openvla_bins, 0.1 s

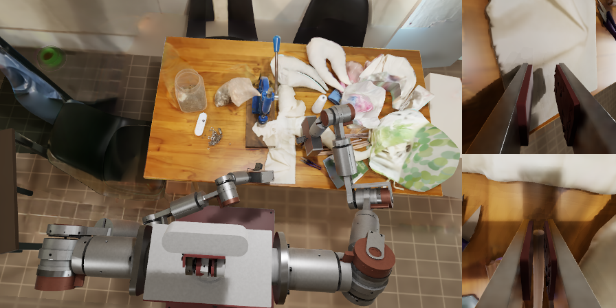R 333 -38 1363, -5 31 95, -10 -95 31, 7. L 169 90 1326, 66 -2 75, 75 -3 -67, 15. Camera 1312, 0 -32 -95

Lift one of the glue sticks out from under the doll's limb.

124 128 126 127 127 129 0 128 128 128 128 128 128 49
